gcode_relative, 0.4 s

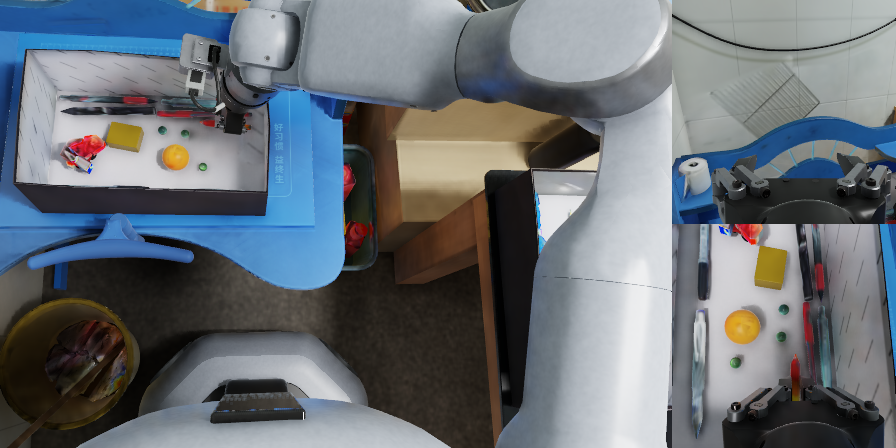R 501 57 45, 8 27 -96, 100 -6 7, 10. L 414 325 327, 93 -27 -26, -28 -96 0, 90. Camera 153 0 906, 21 -14 -97, -4 -99 13

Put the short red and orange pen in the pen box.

T1 G91 G1 X0.5 Y0.5 Z-5.1 A0.0 B0.0 C0.0 S0.0
